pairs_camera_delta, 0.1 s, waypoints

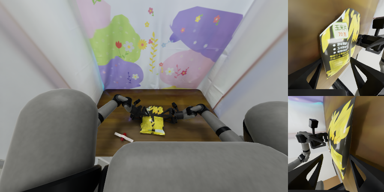R 145 155 666, -93 18 31, 34 67 66, 73. L 2 156 673, 69 55 47, 72 -44 -54, 79. Base. Camera 638, 1 -69 -72

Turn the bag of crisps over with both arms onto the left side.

R: position x=-17 y=+2 z=+3 rotation rx=+0.0 ry=+2.8 rz=-2.2 grip=+1 | L: position x=+6 y=-4 z=+0 rotation rx=+0.0 ry=+0.7 rz=-0.7 grip=-1
